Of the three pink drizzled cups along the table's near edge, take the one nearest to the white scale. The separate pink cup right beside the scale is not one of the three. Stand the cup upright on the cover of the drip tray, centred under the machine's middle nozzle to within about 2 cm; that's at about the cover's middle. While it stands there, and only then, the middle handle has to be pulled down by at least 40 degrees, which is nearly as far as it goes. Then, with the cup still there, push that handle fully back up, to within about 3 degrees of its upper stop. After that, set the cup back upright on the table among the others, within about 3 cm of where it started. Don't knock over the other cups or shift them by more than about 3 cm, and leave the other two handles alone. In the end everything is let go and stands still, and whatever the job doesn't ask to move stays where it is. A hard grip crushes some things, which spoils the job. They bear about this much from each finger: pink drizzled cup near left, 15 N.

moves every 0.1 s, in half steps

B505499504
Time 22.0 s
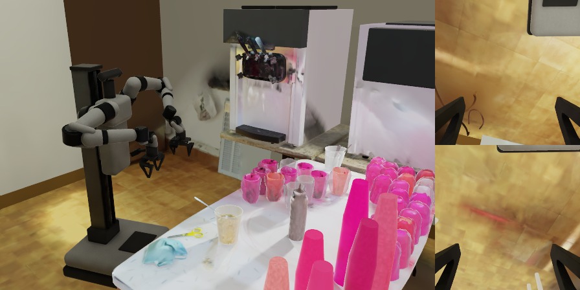C520 R418692674500600499533501594090e344629635 L445702761501600501405501532089e412615830

L498500494 B510499509
L498500494 B515498511
L499500496 B518498513
B519498514
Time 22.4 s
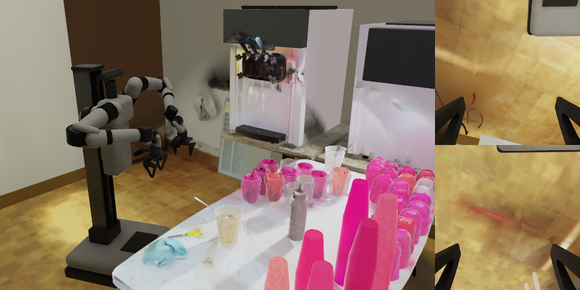C520 R423692675500600499531501595090e349629634 L448702762501600501405501530089e413615830

B519498513
B519498514
B519498514
B519497514
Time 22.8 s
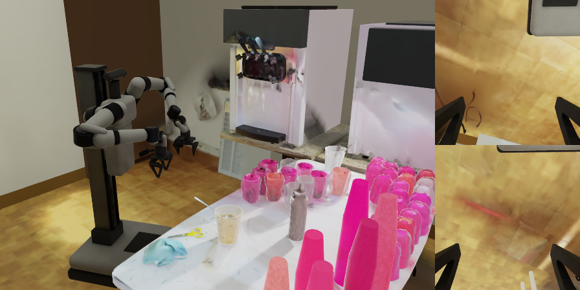C520 R430692675500600499528501596090e357629632 L452702763501600501404501527089e416615830

B519497514
B519497514
B519497514
B519498513
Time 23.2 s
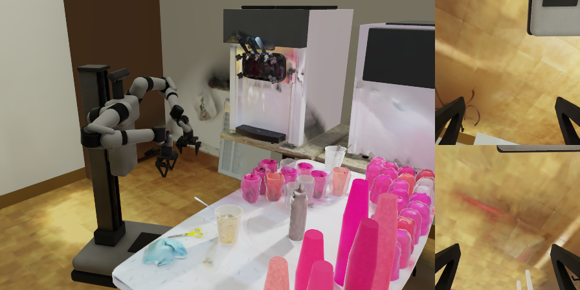C520 R437692675500600499525501597090e365629630 L456702765501600501403501524089e418615830

B519498513
B519498513
B519498514
B519498514
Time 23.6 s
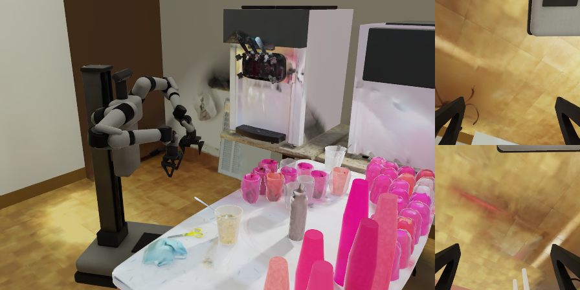C520 R443692676500600499522501598090e373629629 L460702766501600501402501521089e420615830

B519498514
B519498514
B519498514
B519498514
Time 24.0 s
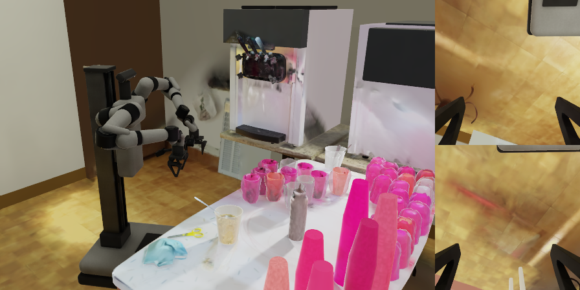C520 R450692677500600499519501598090e382629627 L464702767501600501402501518089e422615830

B519498514
B519498513
B519499513
B519499513
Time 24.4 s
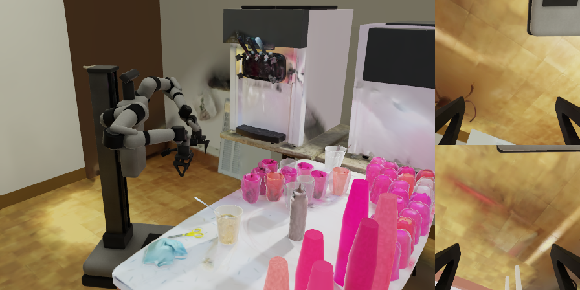C520 R456692678500600499516501599090e390629626 L468702768501600501401501515089e424615830

B519499514
B519499514
B519499514
B519499514
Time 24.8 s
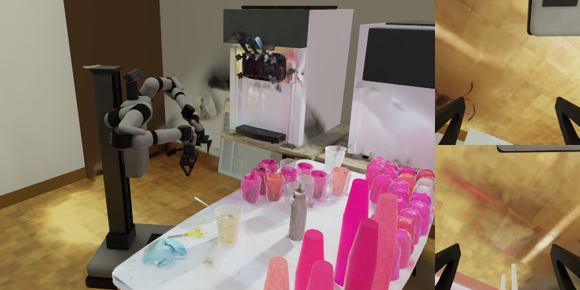C520 R463692679500600499513501599090e398629626 L472702770501600501401501512089e426615830

B519499514
B519499514
B519499513
B519499513
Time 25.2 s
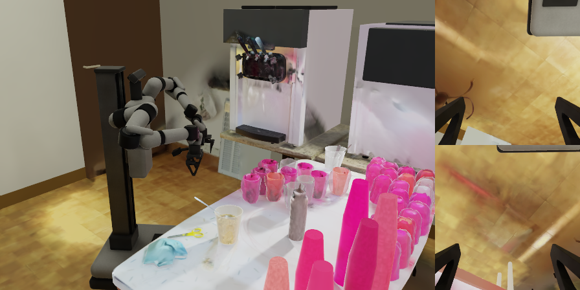C520 R470692680500600499510501599090e406629625 L476702771501600501400501509089e428615831

B519499513
B519499514
B519499514
B519499514
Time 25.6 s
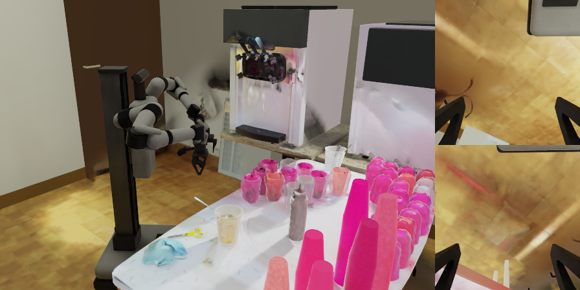C520 R476692682500600499507501600090e414629625 L479702773501600501400501507089e430615831

B519499514
B519499514
B519499514
B519499514
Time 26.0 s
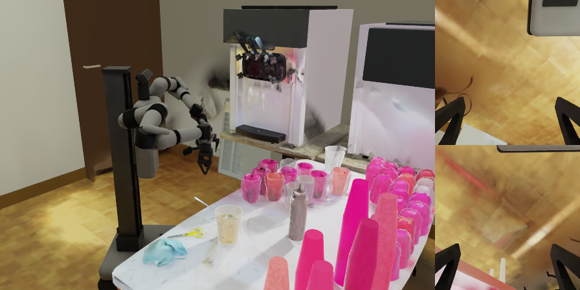C520 R482692684500600499504501600090e422629625 L483702775501600501400501503089e432615831

B519499513
B520499513
B520499514
B520499514
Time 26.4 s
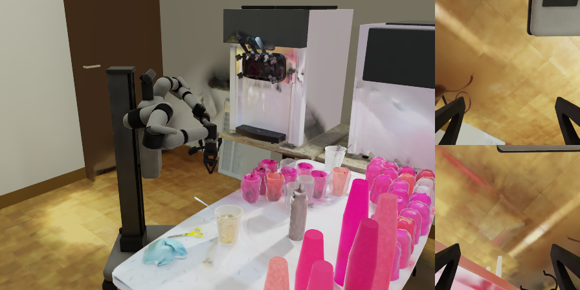C520 R489692686500600499501501600090e430629625 L487702777501600501400501501089e434615832

B519499514
B519499514
B519499514
B519499513
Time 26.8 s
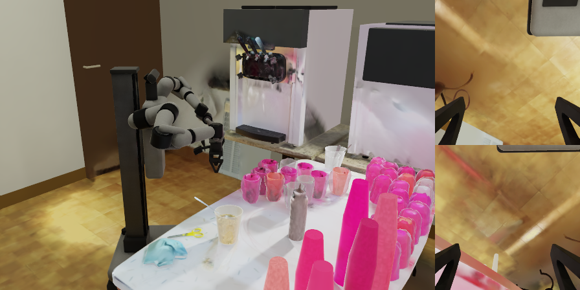C520 R495692688500600499498501600090e439629626 L490702780501600501400501497089e436615832

B519499513
B519499513
B519499514
B519499514
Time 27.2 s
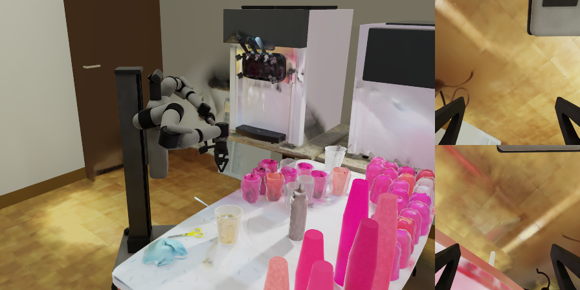C520 R501692691500600499495501600090e447629627 L494702782501600501400501495089e438615833

B519499514
B520499514
B520499514
B520499514
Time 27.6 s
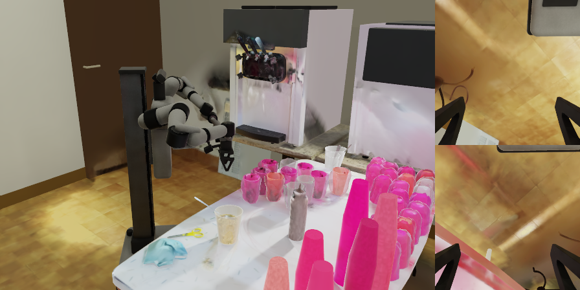C520 R508692694500600499492501600090e455629628 L498702784501600501400501491089e440615834

B519499514
B514499509
B509500505
hold
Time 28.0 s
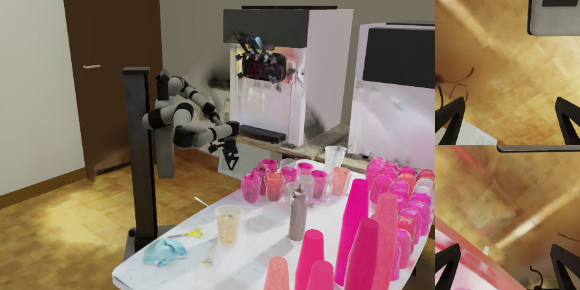C520 R512692696500600499490501600090e461629629 L500702786501600501401501489089e441615834

hold
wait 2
R500498504e500500500
R502490514508504503500e502498500
R505480529516506504500e504496502
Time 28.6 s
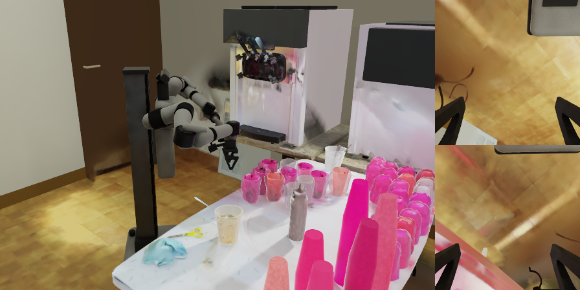C520 R512691697499600502491498600090e462629629 L500702786501600501401501489089e442615834

R511466544522510505500e508494503
R511452558529514507500e509492505
R514436570537516508500e511490505
R519420577541518511500e513488508
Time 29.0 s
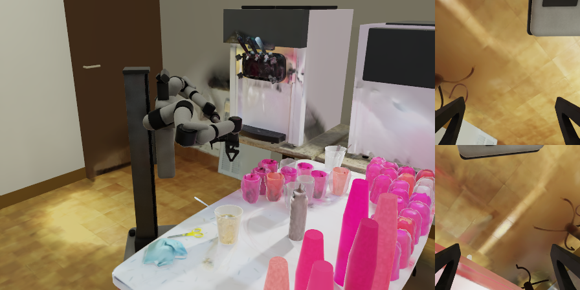C520 R514681710494597524502476597090e463627630 L500702786501600501401501489089e442615834

R522404585545518511500e517486510
R526386592551520512500e519482512
R527368594555522514500e521478512
R532354590556522517500e522474515
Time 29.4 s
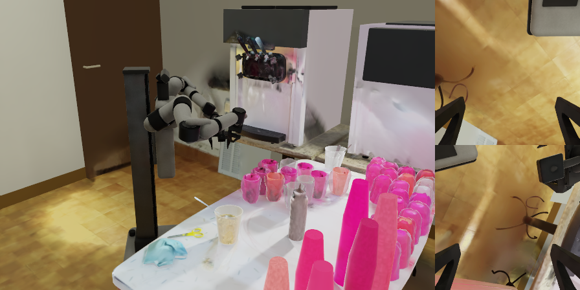C520 R519657729490580559520443580090e467623632 L500702786501600501401501489089e442615834

R532338588558522519500e522470519
R533326582558522521500e524468519
R534316574558522521500e522464521
R535312566558524525500e522460523
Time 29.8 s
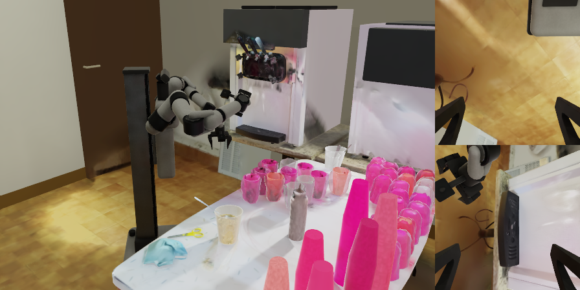C520 R525622745492546588543422544090e471617636 L500702786501600501401501489089e442615834

R534314558557522527500e519456524
R532318550553522528500e519454528
R531326542549522532500e517452530
R526334537544520533500e512448532
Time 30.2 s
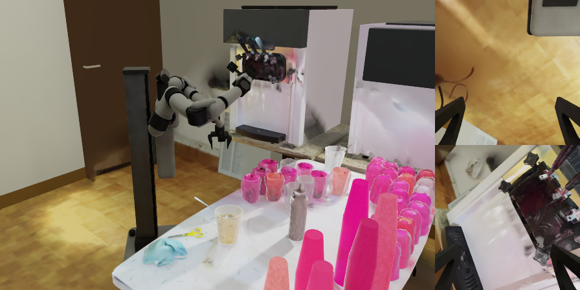C520 R533585754502508600566425505090e474608642 L500702786501600501401501489089e442615835

R524350533540520535500e510446533
R520366533536520534500e506444535
R516382532530518536500e502442536
R510400533524518537500e500444538
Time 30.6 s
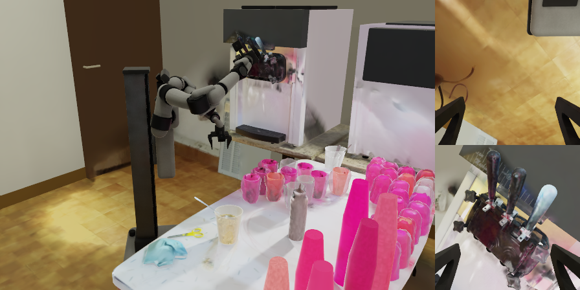C520 R538560760518486597583448477090e475597648 L500702786501600501401501489089e442615835

R506414535518518536500e496444538
R498432538512514534500e491444539
R494448538508514533500e487448539
R488458537506514531500e486452537
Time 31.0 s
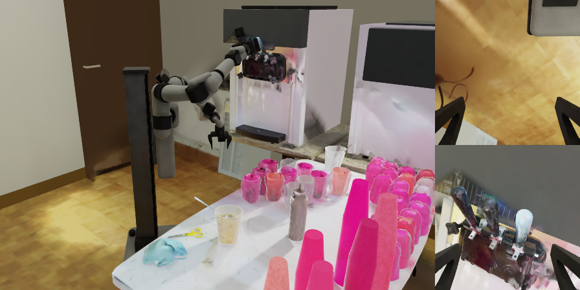C520 R539547766533483593589474463090e474586656 L500702786501600501401501489089e442615835

R482468536503512529500e482454534
R480480534499512526500e482458534
R480488532495512524500e480462532
R478494530495510522500e481466528
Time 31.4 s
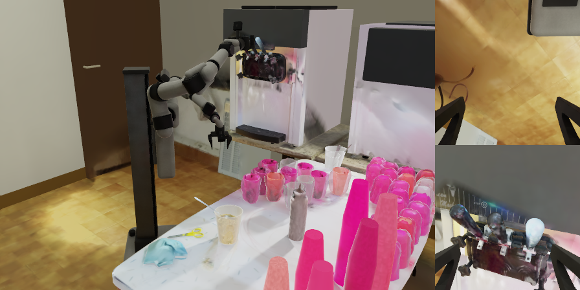C520 R535544773543491590589492456090e470579662 L500702786501600501401501489089e442615835

R477496526496508518500e483472524
R480498520494506513500e484478520
R484500514495506511500e486482517
R489502511497504510500e490486513
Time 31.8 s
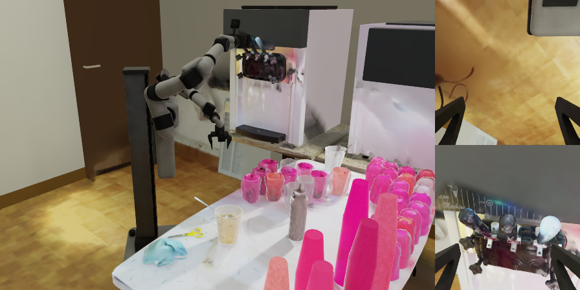C520 R531543776547498588588499453090e467574665 L500702786501600501401501489089e442615835

R493502507497502506500e495492507
Re498496504
hold
hold
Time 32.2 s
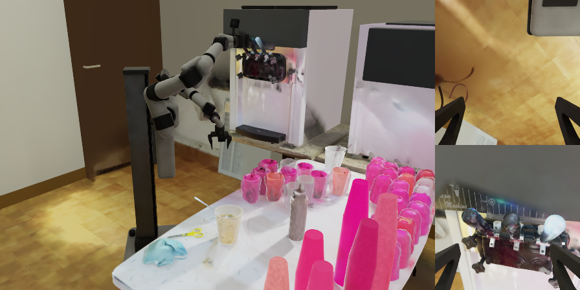C520 R530544777548499588588500452090e467573666 L500702786501600501401501489089e442616834

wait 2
L505506491498502500500e506508501
L517520460491508495500e520528498
L530538415477514489500e537558494
L540554368463516486500e550590490
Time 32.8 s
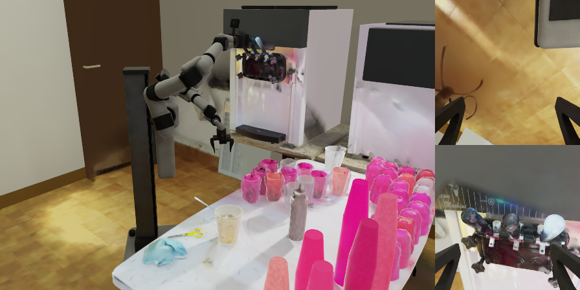C520 R531544777548500588588500452090e467573666 L506707775507599491400507495089e446623833

L540556327452516482500e555618478
L538546291440512479500e553640462
L537522269430504478500e541656444
L539492265422494479500e527664427
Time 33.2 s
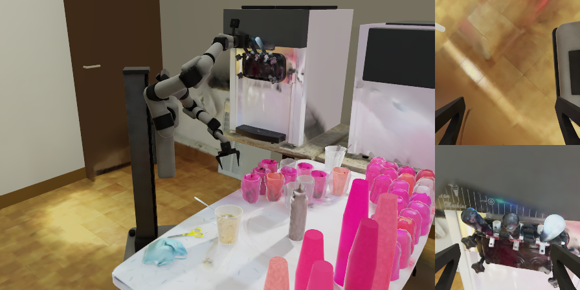C520 R531544777548500588588500452090e467573666 L516713735523584451403523495089e455650825

L544462278418482480500e506662410
L552438311417468486500e490652396
L558424350421458491500e475634388
L565422395428452496500e467610387
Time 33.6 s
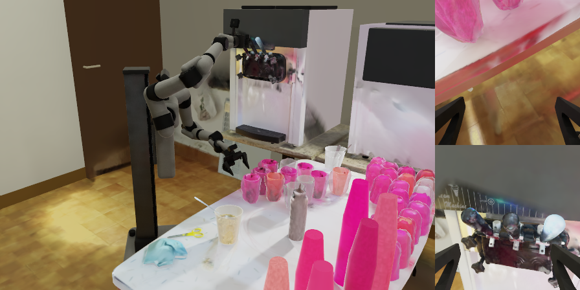C520 R531544777548500588588500452090e467573666 L528700700547543423412523459089e454678806

L564430435436452501500e464586393
L558446468447456504500e466564410
L546466489461466508500e472542430
L527482497477480505500e483524456
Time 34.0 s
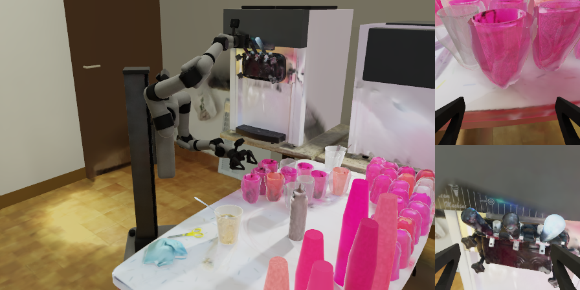C520 R531544777548500588588500452090e467573666 L539690694567520428426504432089e448690790

L512494499490490503500e492510481
hold
hold
hold
